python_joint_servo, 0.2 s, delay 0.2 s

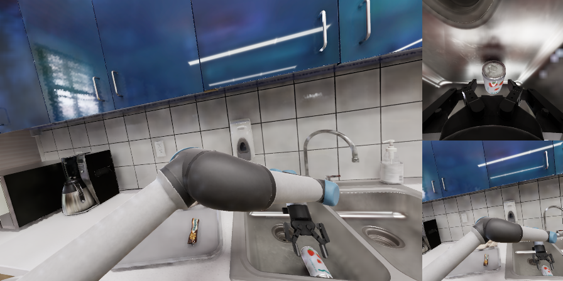R joints -225 -22 44 -82 -117 -38, 531 -502 -73, -64 0 -77, 1 -100 -1, 76. Camera 47 -309 429, 97 22 -11, 20 -97 -14
arm.servo_j([-3.930, -0.377, 0.774, -1.435, -2.041, -0.666])
arm.gripper.move(0.076)

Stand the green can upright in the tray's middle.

arm.servo_j([-3.935, -0.765, 1.231, -1.777, -1.845, -0.869])
arm.gripper.move(0.082)
